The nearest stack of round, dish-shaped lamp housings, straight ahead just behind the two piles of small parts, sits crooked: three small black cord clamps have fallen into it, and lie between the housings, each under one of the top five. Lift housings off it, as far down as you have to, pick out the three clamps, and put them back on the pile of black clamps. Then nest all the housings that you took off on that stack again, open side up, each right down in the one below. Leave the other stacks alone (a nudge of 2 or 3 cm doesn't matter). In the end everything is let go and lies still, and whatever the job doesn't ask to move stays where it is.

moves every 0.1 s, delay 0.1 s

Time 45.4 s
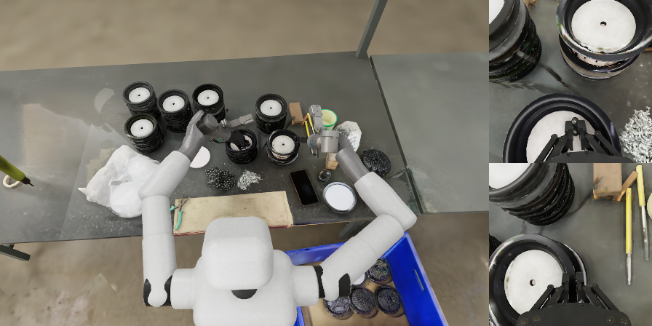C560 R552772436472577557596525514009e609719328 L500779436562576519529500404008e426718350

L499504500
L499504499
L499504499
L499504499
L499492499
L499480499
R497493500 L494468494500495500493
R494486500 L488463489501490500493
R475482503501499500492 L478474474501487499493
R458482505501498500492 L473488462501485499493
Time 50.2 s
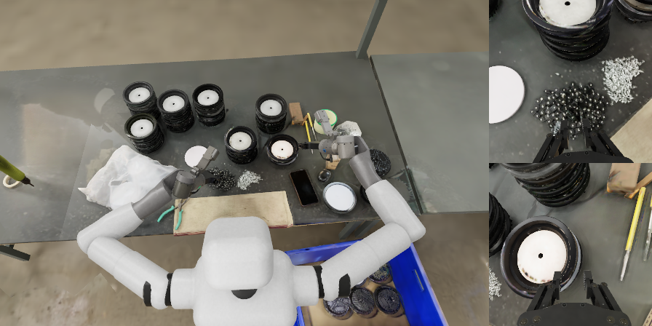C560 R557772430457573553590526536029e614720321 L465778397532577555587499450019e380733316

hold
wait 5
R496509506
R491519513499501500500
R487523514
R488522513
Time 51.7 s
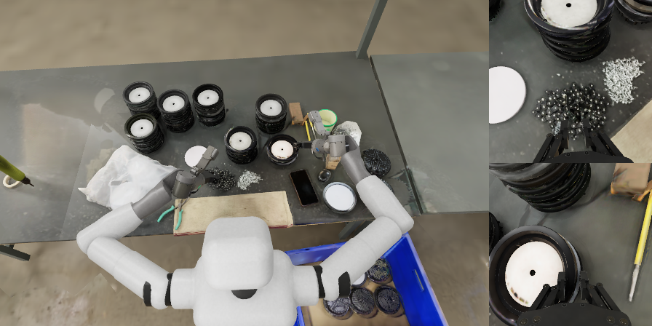C560 R553781436457574552590527535010e609723327 L465778397532577555587500450019e380733316

R500501501500500500491
R500501500500500500491
R500501500500500500491
hold
R500493500
R500485500
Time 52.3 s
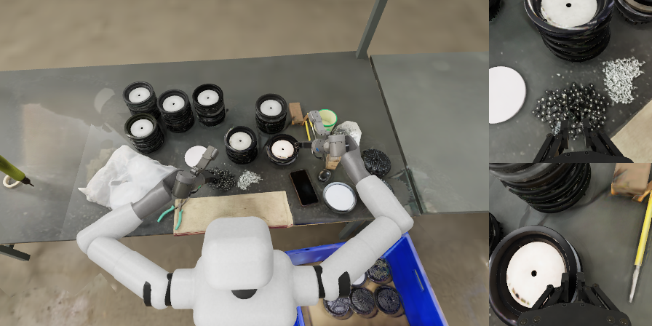C560 R553781436457574552590527535010e609723327 L465778397532577555587500450019e380733316

R495469501
R489456503502499500491
R469453506503497501491
R452458507503496501491
R440468508502495501491
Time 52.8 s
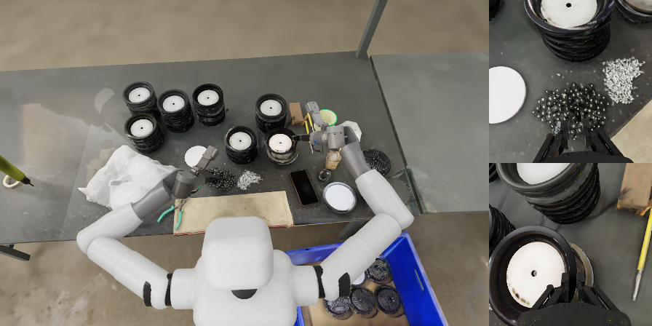C560 R543766438457574552589526537010e605719332 L465778397532577555587500450019e380733316

R437475508502495501491
R436484508502495500491e468489525
R436489508502496500491e466489524
R443498507502497500491
R448505506502497501491
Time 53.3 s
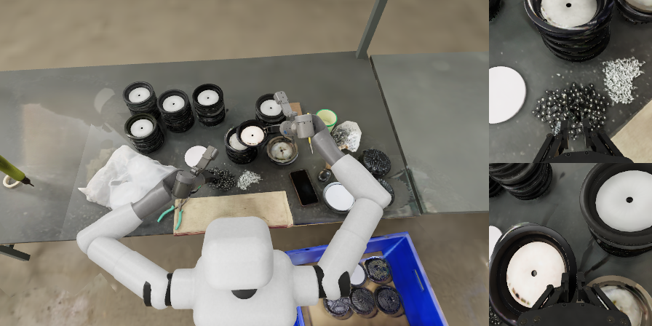C560 R515760442454573551587525543010e593716343 L465778397532577555587500450019e380733316

R470515504
R488521501
R499521501
R498518500
R499510500
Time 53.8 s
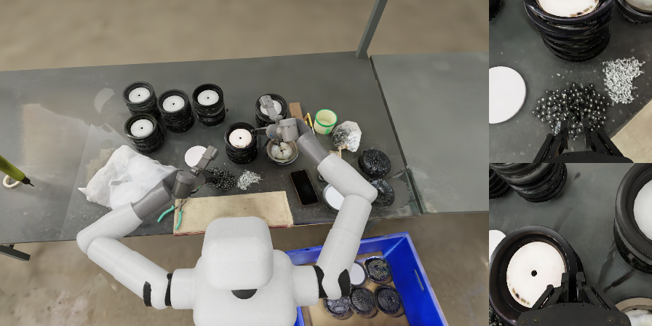C560 R505768444453572551586525545010e586719347 L465778397532577555587500450019e380733316

R499503500
hold
hold
R500501499500500500521
R500500499500500500521
R501488499500500500517
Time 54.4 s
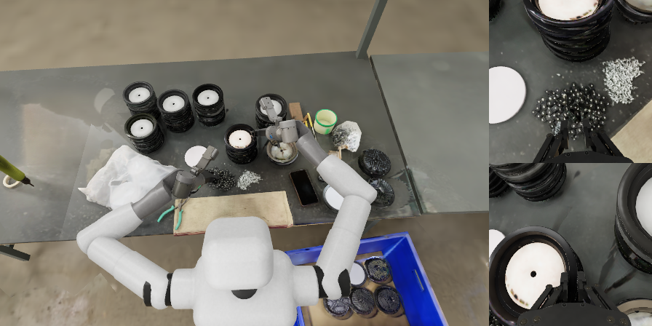C560 R505770444452572551586525545019e586720347 L465778397532577555587500450019e380733316

R503477499
R521477497500503500500
R539486492500505500500
R555500489500508500500
R558507486500510501500
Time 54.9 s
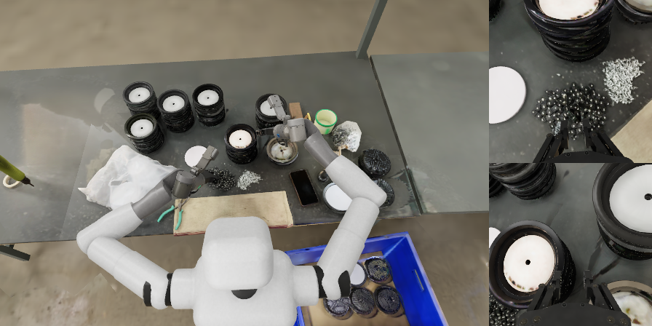C560 R518764440456573553589525539029e595718341 L465778397532577555587500450019e380733316

R560513484499512501500
R559514484499512500500
R558517485499511500500
R557518485499511501500
R546517487499508500500
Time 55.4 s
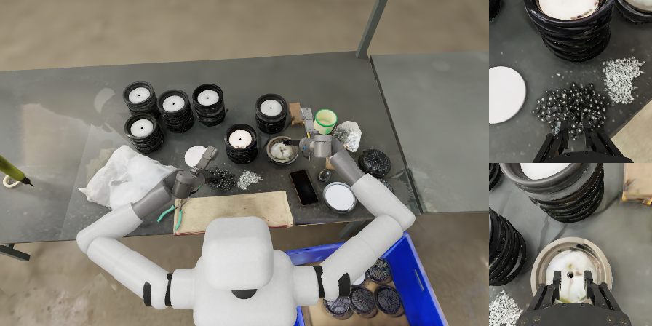C560 R545772432466573559594526522029e610720327 L465778397532577555587500450019e380733316

R534515490500505500500
R516507495
R506502498
R499498500
R499498500
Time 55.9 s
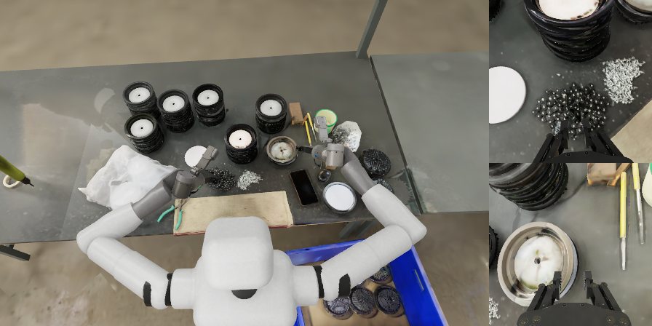C560 R556777429470574561595526515029e615721319 L465778397532577555587500450019e380733316

R499498500
R500498500
R501498501
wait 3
R496507508
R493516516
R490522517499499500500
R491524515
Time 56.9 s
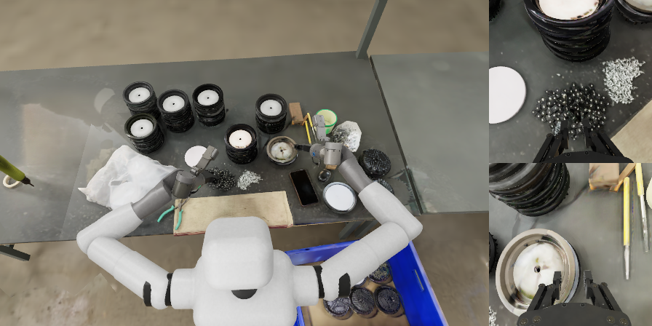C560 R554780433470573561595526516029e613722322 L465778397532577555587500450019e380733316

R495516510
R497510504
R500504502499501500471
R499504500499500500471
R499503500499500499482
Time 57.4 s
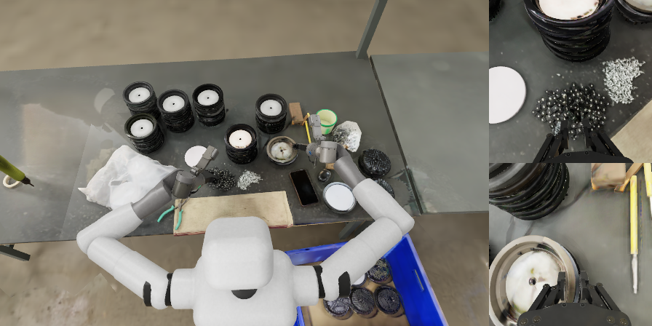C560 R553785437469574560595527516013e610724326 L465778397532577555587500450019e380733316

R499502499500500499492
R500502499500500500492
R500503499499500500492
R501502499
R501502499
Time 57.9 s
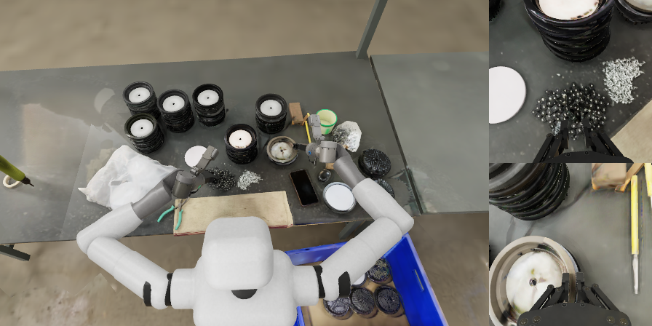C560 R552785437470574560595527515009e610724327 L465778397532577555587500450019e380733316

R500502499
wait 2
R500493500
R500484500
R495464501
R490446504502499501492
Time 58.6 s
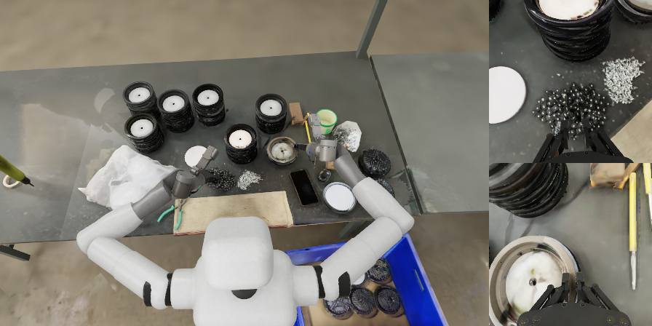C560 R553781435471576558596526514009e609722328 L465778397532577555587500450019e380733316

R473437508503498502492
R459440508503498502492
R444450508503497502492
R440458508502497502492
R434470508502497502492
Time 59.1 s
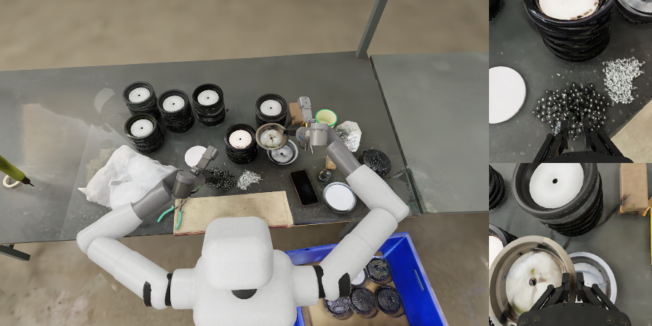C560 R533758438468575558595526518009e601717336 L465778397532577555587500450019e380733316

R433477509502498502492
R436494506e460509525
R442505506501498501492e461515521
R464519503
R484523501
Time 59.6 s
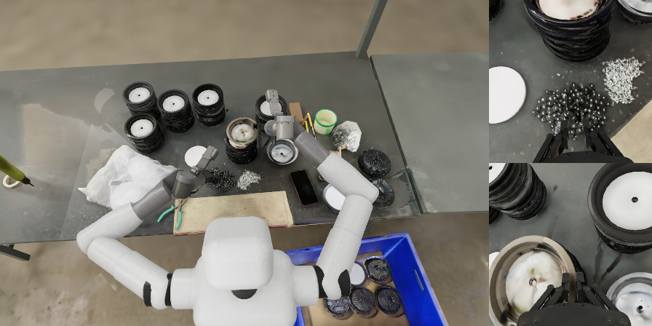C560 R505758442466574558594526522009e586719347 L465778397532577555587500450019e380733316

R497522502
R497519500
R498509500
hold
hold
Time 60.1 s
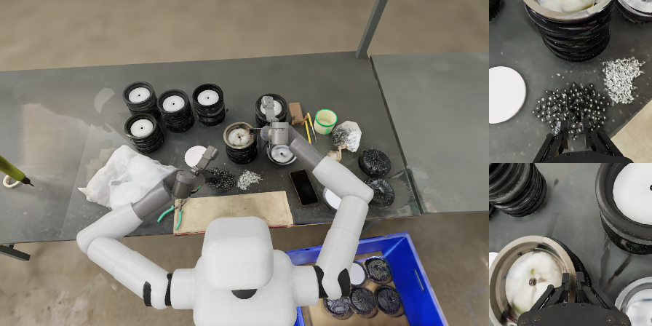C560 R505765443466574559594527521009e584722347 L465778397532577555587500450019e380733316

hold
R499500499500500501522
R499500499500500501522
R500488500500500501518
R502477500500500500505
R521480497
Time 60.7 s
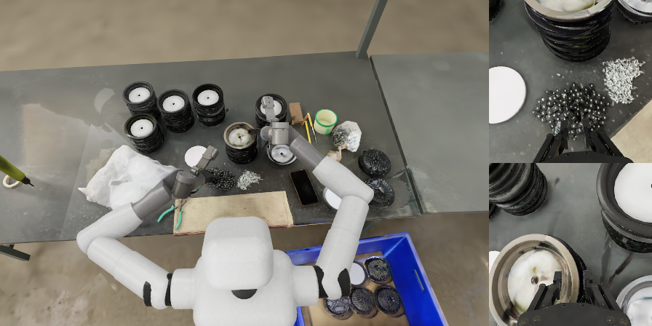C560 R505764442466574558594527521029e586722346 L465778397532577555587500450019e380733316

R539489494
R556506490501499501500e542510474
R559515487e543513469
R563523486500499500500
R561525486500498500500
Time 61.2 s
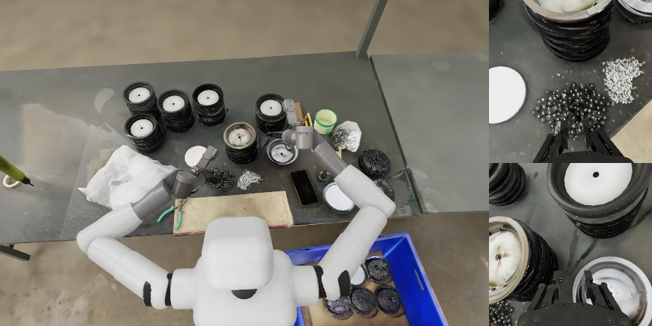C560 R530767436464573558593527524029e602724334 L465778397532577555587500450019e380733316

R561527487
R560529487500499500500
R547525489
R535519492
R516507497
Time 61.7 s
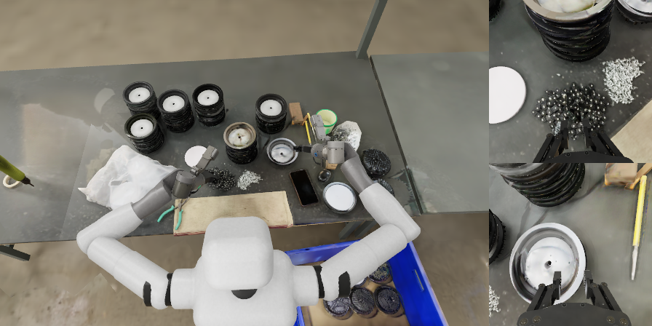C560 R555780429463574556593527527029e614725321 L465778397532577555587500450019e380733316

R506501500
R500497502
R500497502
R499497502
R499497502
R500497501
R500498501
R500498501
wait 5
R496509507
R492517515500500499500
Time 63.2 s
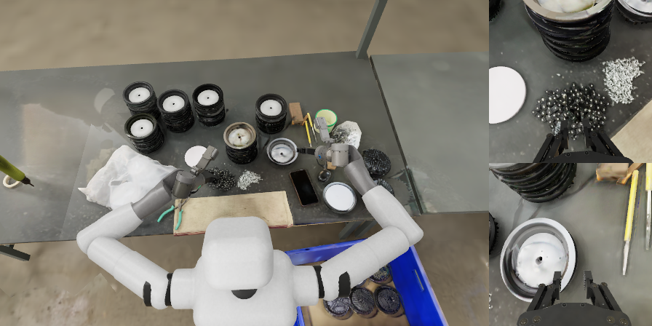C560 R557780430463573557593527526029e614725319 L465778397532577555587500450019e380733316

R488523515
R488524513
R493517508
R496510503
R499505501500500500471
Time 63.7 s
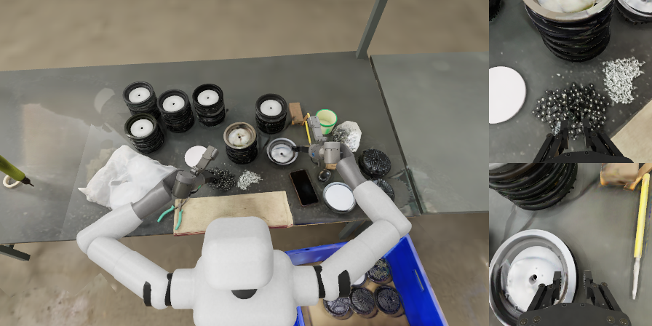C560 R553788436464573557593526526029e610729326 L465778397532577555587500450019e380733316

R498505500500499500471
R499505499500499499482
R500504499499500499492
R500504498499500499492
R499504498499500500492
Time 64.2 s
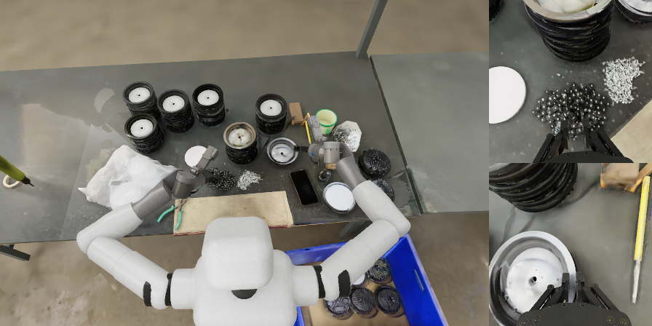C560 R553788437463573558593526526009e609728326 L465778397532577555587500450019e380733316

R500504498
R500504498
R500504498
R500503498
R500495498
R500487498
R498468500
R497450503
R488435506503499501492
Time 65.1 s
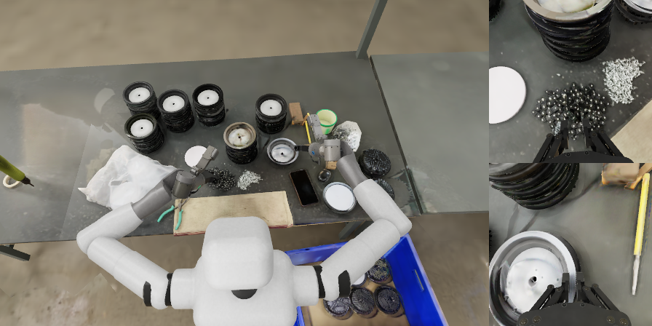C560 R552780435464575555593526526009e609726327 L465778397532577555587500450019e380733316

R481432506503498501492
R465435507503497501492
R457440507503497501492
R448451507502497501492
R445460509502498501492e471479525
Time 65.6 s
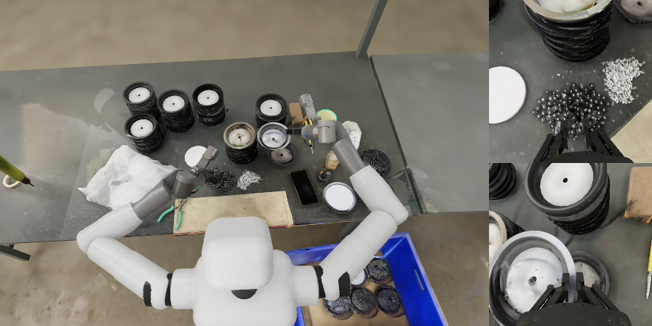C560 R539756438462574555592526529009e604719334 L465778397532577555587500450019e380733316

R437473508502498501492e466481526
R438482509502498500492
R444501506
R451514506
R473524503
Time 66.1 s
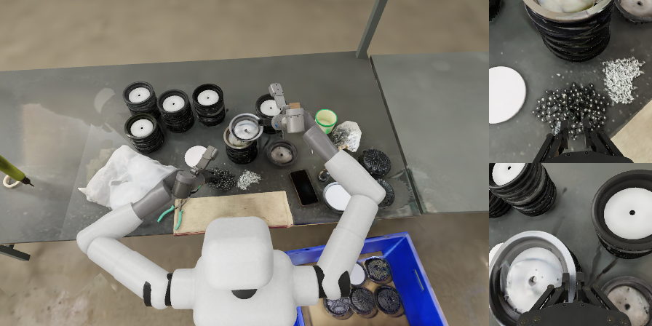C560 R510749442460573555591526532009e589714345 L465778397532577555587500450019e380733316

R489525501
R499521501
R499518500
R499508500
hold
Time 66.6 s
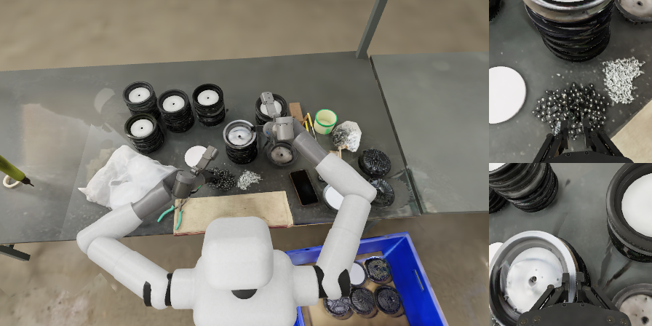C560 R505761443460573555591526532009e585719347 L465778397532577555587500450019e380733316

hold
hold
R501499500500499500522
R501499500500499500522
R501487500500500500518
R501475501500500500505
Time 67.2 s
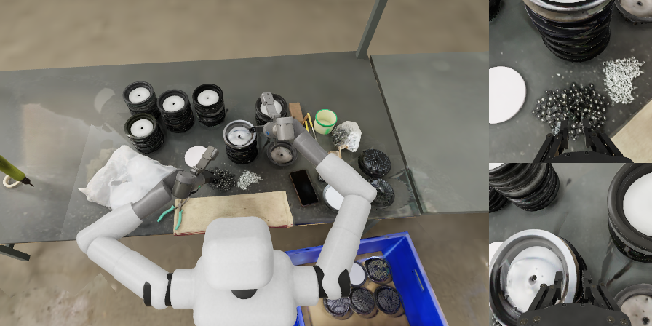C560 R505761442460574554591526533027e586719347 L465778397532577555587500450019e380733316

R513475499
R524483496501501501500
R541504492
R549518489501502500500
R554530488500503500500
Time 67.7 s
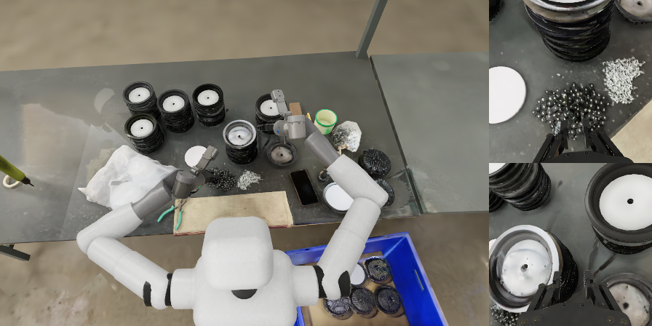C560 R520758439461573556592526531030e595718340 L465778397532577555587500450019e380733316

R551533487499503500500
R550536487499503500500
R550536488499503500500
R550538487
R549537488499502500500
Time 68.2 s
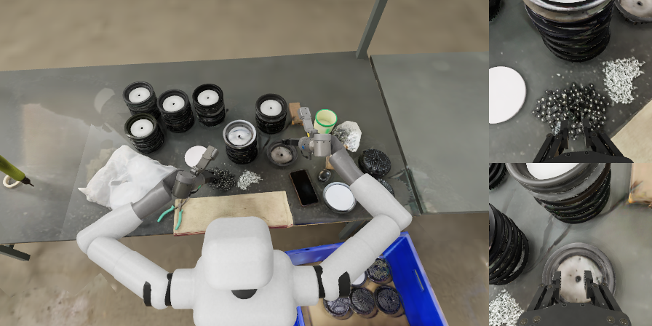C560 R545775433463573557593526527030e610723327 L465778397532577555587500450019e380733316

R538530490
R527521492
R513509496
R505503499
hold
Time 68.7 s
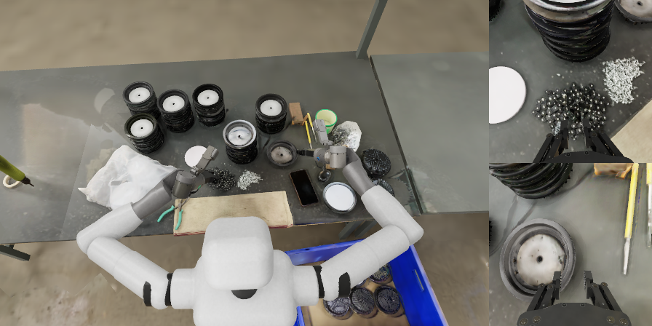C560 R557784429464574557593526525030e614724320 L465778397532577555587500450019e380733316

hold
R496508508
R493517515501501500500
R489522515
R489521514
R493513510
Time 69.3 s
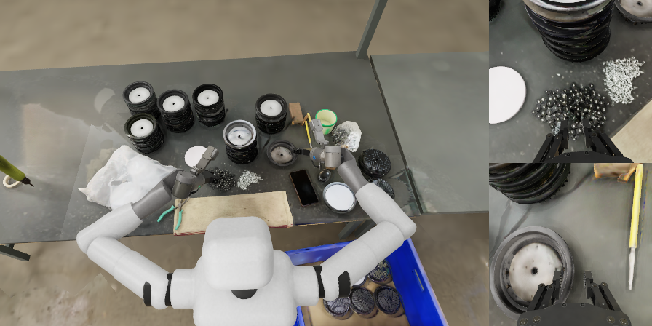C560 R554791435465573558594526524030e611727324 L465778397532577555587500450019e380733316

R496507505
R499502502500500501470
R498501501500499501470
R499500501500500500481
R499500501500500500492
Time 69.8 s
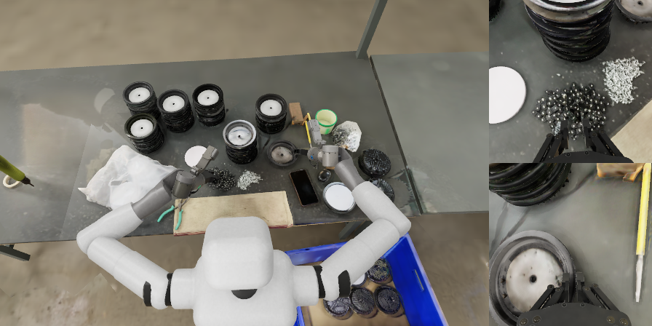C560 R553793436464573558593527524009e609728326 L465778397532577555587500450019e380733316

R499500500500500500492
R499500500500499500492
hold
hold
hold
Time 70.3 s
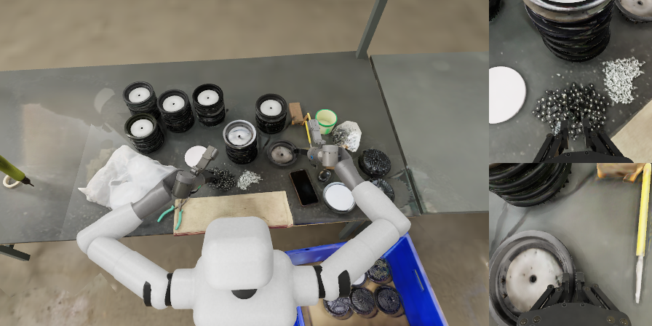C560 R553793437464573558593527524009e609728326 L465778397532577555587500450019e380733316

R500491500
R500483500
R499461501
R498444502
R492430505503499501492
